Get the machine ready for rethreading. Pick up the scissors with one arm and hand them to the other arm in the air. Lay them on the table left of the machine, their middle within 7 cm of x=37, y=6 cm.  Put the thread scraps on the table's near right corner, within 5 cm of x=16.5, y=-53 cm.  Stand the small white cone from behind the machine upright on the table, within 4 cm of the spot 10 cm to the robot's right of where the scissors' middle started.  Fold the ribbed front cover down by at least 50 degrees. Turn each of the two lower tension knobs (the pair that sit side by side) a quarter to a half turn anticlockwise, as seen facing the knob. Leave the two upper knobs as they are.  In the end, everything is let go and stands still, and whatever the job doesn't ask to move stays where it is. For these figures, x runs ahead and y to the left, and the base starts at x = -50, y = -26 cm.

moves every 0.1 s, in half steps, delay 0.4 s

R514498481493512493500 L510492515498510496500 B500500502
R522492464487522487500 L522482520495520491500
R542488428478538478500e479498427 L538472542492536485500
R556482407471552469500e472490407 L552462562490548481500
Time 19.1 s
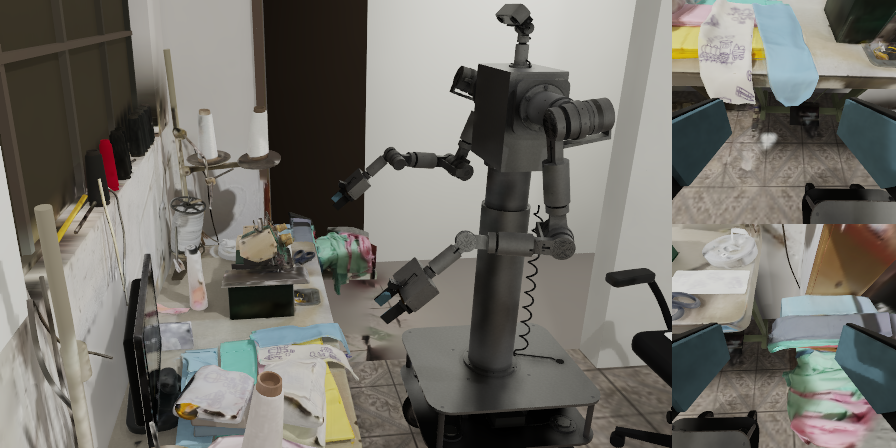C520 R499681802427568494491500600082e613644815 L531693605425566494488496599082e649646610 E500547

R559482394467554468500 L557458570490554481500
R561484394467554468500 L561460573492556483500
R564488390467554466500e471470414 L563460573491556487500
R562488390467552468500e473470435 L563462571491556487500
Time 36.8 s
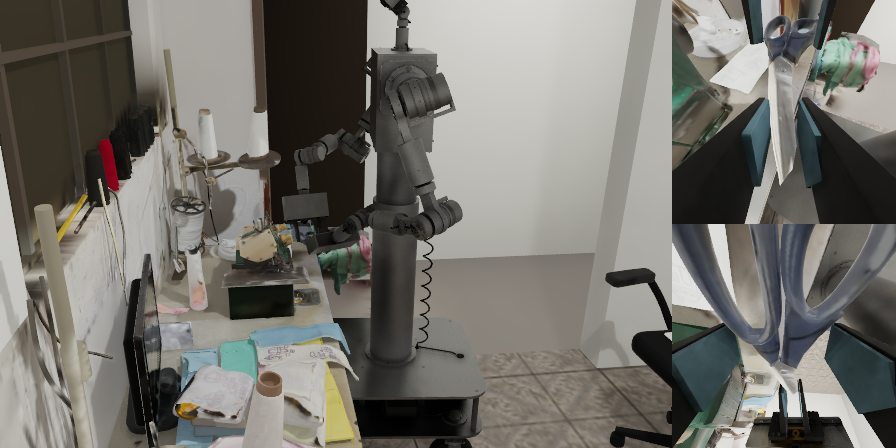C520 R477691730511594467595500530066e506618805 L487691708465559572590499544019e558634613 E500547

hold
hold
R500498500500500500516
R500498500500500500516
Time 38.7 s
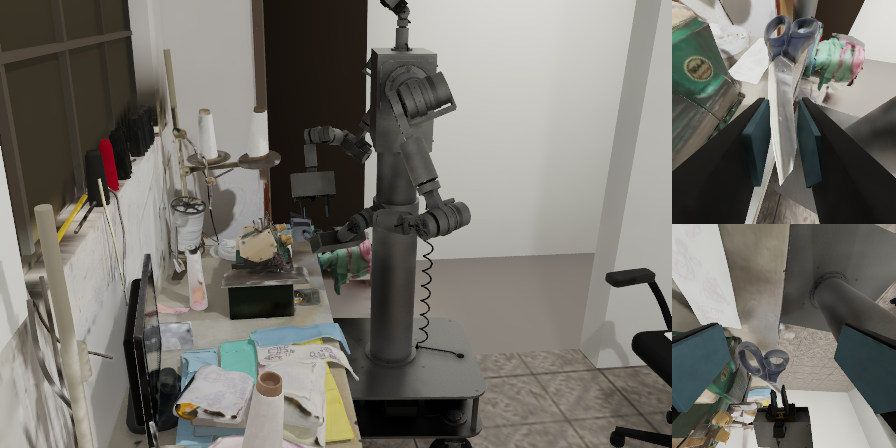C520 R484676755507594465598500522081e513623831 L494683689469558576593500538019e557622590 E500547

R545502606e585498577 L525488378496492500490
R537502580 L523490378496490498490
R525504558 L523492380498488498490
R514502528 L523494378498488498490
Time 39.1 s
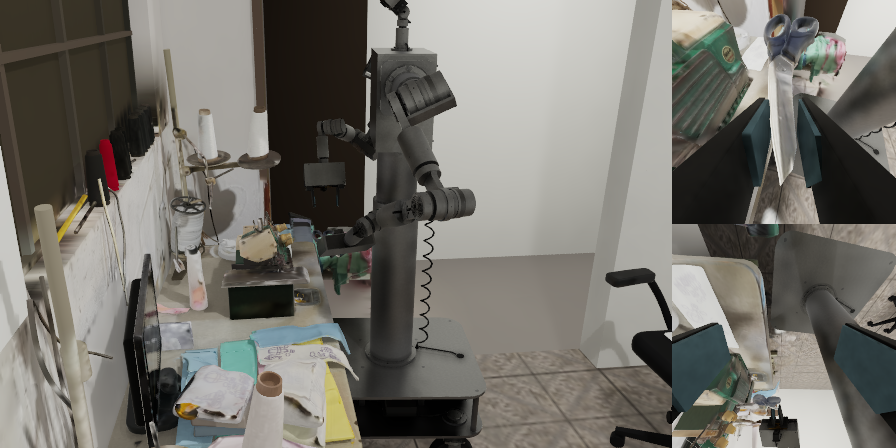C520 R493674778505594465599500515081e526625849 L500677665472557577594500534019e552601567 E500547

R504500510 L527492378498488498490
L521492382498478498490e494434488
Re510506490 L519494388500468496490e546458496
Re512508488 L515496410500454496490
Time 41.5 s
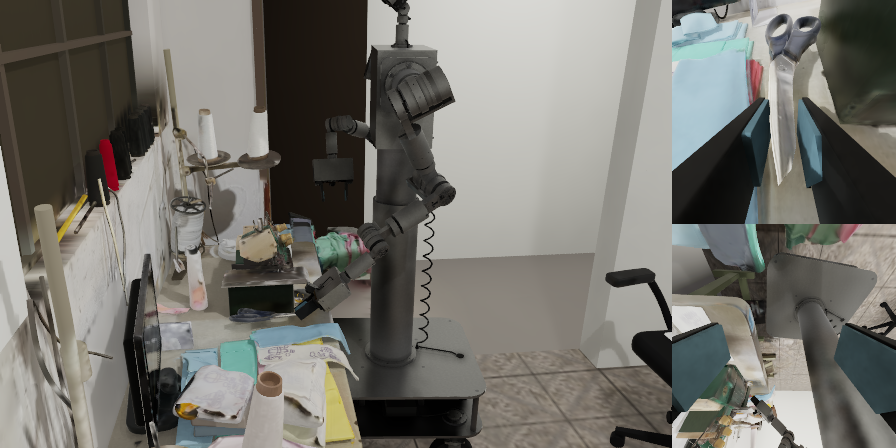C520 R499674791505594466599500515081e540624857 L470703617421559483487511599019e574626658 E500547

L494500502
hold
hold
hold
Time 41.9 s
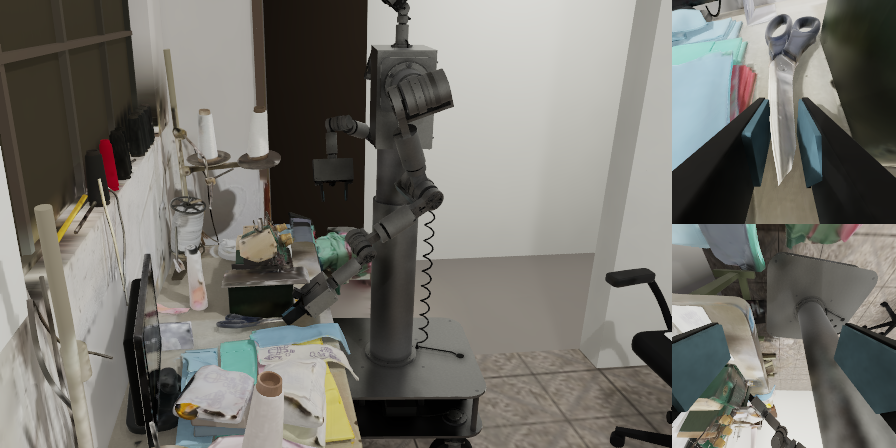C520 R499674791505594465599500515081e540625856 L464706616421559483487512598019e567628657 E500547

hold
L498500500500500500517
L498500500500500500517
L500498500500500500509
hold
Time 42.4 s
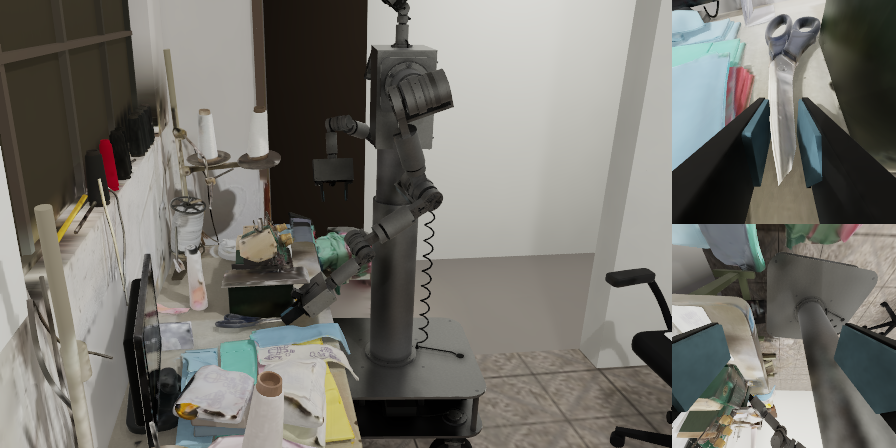C520 R499674791505594466599500515081e541625855 L464706616421559483487512598019e567628656 E500547

hold
hold
L518492500
L536484502
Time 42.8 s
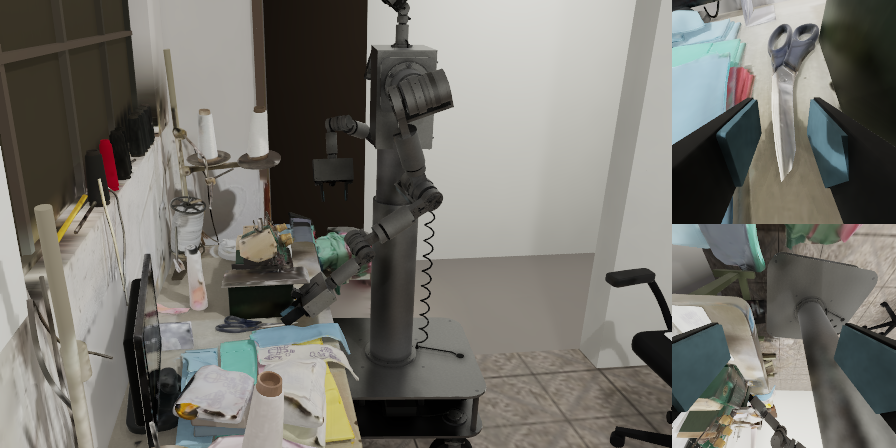C520 R499674791505594466599500515081e541625855 L464706616421559483487512598035e569628656 E500547

L560478505504500496500
L574472507506500492500
L588472507512502482500
L596472507520502474500
L576476503516502478500e564480467
L552482503510502484500e554486455
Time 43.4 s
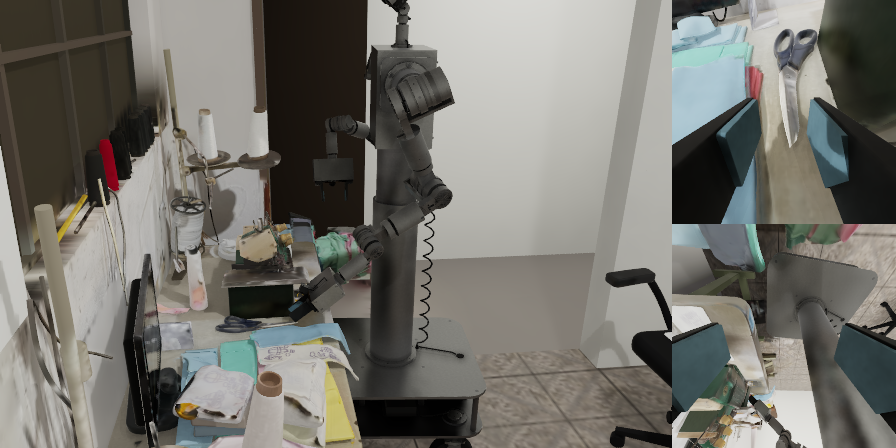C520 R499674791505594466599500515081e541625855 L474700616422561484488511599035e577625656 E500547

L526492502504504492500
L506498500
hold
hold
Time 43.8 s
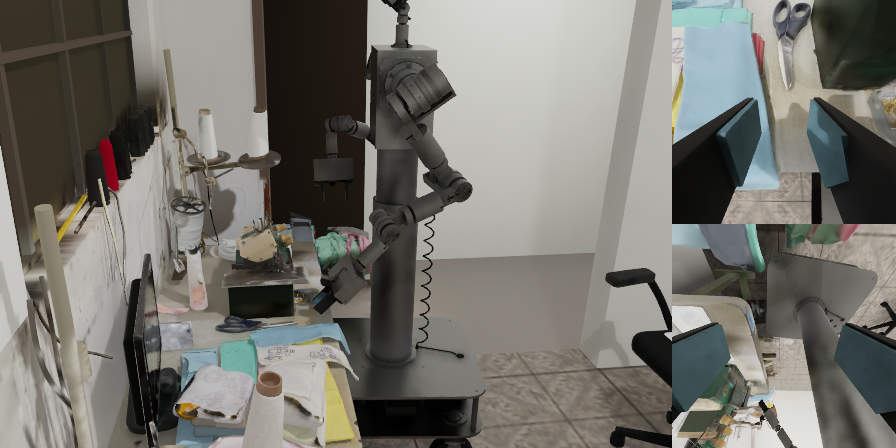C520 R499674791505594466599500515081e541625855 L488696618432573492489500599035e588621655 E500547

hold
L502502526500500496500
L501504552500498490500
L497506590502498486500
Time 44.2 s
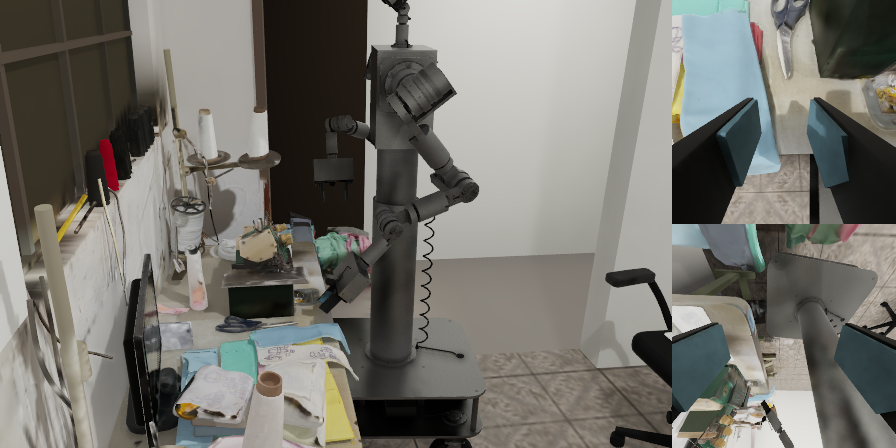C520 R499674791505594466599500515081e541625855 L491696618434575494490499600035e591620654 E500547

L493508616502498484500e512496504
L487514626502500486500
L479514624502500488500
L477510598502498492500e474516496
L475508574500500496500
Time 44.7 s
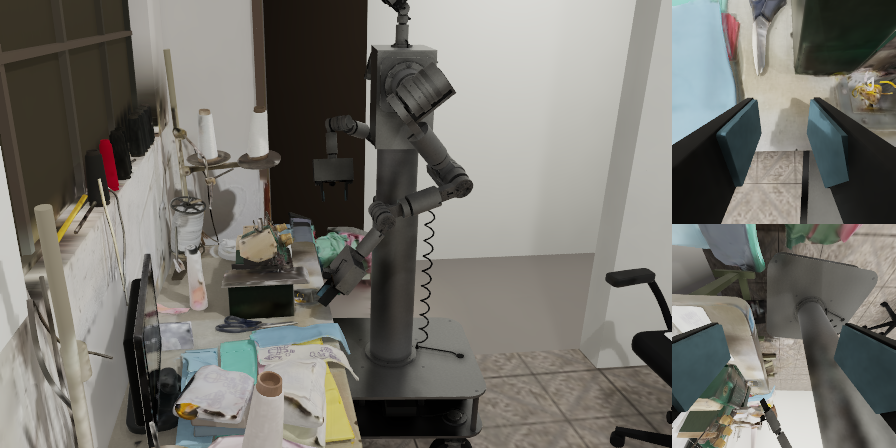C520 R499674791505594466599500515081e541625855 L490697635441580493488500599035e588620660 E500547

L486504536
L496500508e496504492
Le500502488
hold
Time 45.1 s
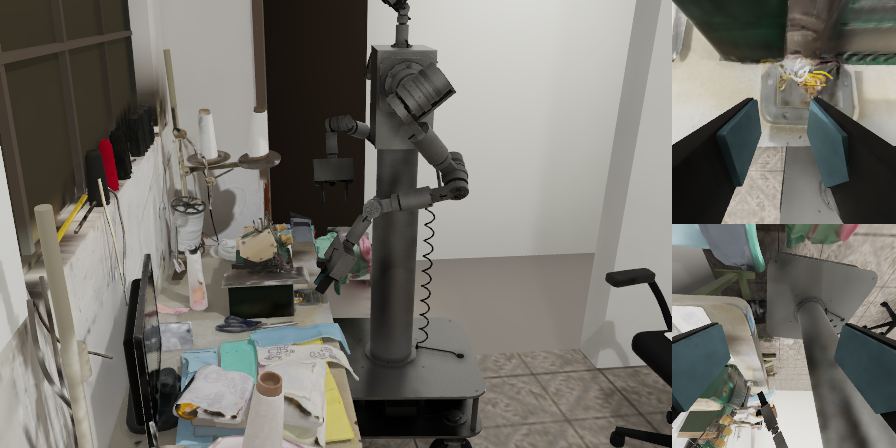C520 R499674791505594466599500515081e541625855 L486700656447585493488500599035e587621660 E500547

hold
hold
L474506518490502512500
L450516534480504522500
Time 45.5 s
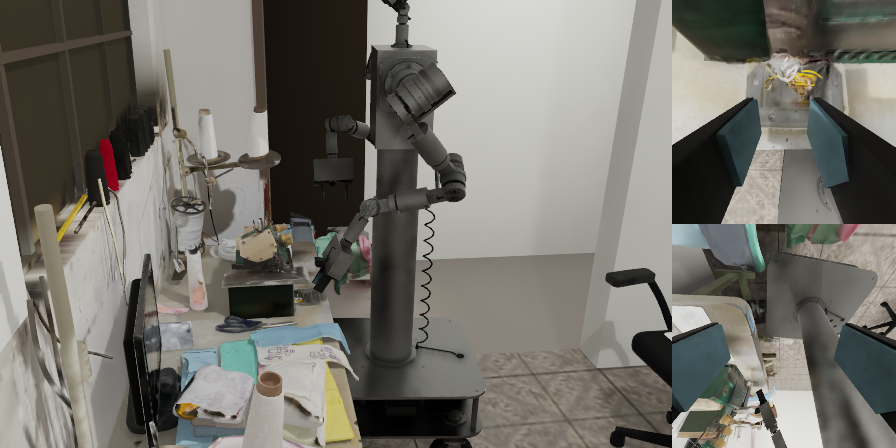C520 R499674791505594466599500515081e541625855 L486701658447585494488500599035e584622660 E500547

L450528526488504512500e456524478
L452532504e444534459
L456528494
L464528496
L480522496e468518462
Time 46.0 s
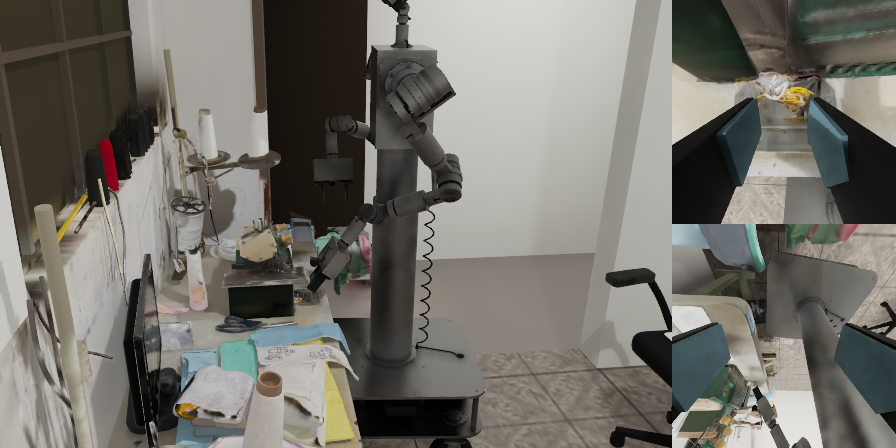C520 R499674791505594466599500515081e541625855 L478704663440579488490507599035e580624659 E500547

L490514498e476516454
L496512500
L498512500
L500510498e486508466
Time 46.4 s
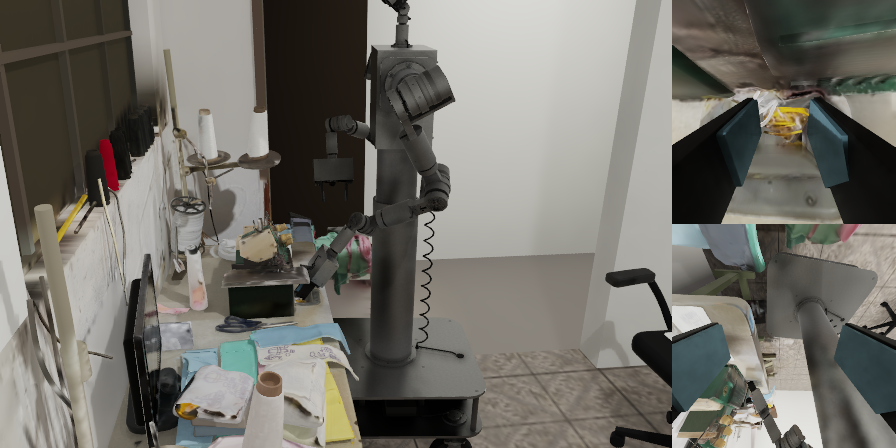C520 R499674791505594466599500515081e541625855 L471710661440579488489507599035e572629654 E500547

L500506496e484510458
L500502492
L502500488
L502500486
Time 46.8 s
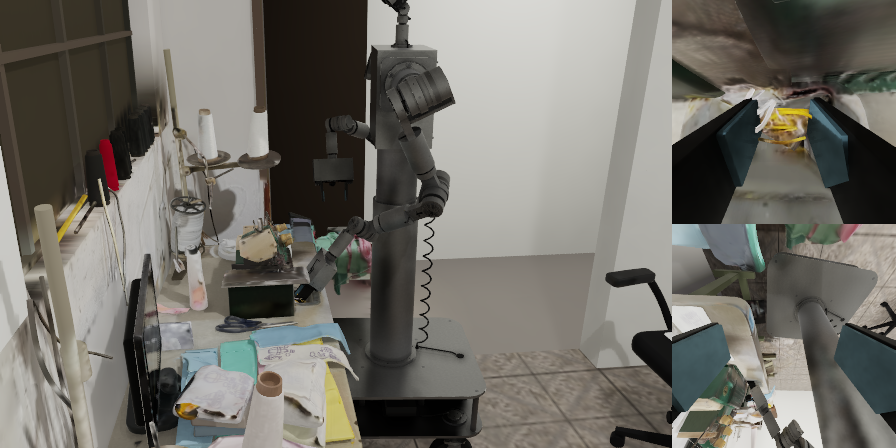C520 R499674791505594466599500515081e541625855 L471713662440579488489507599035e569631648 E500547

L502500484e492504464
L502498488e490504460
L500498490
L498494494
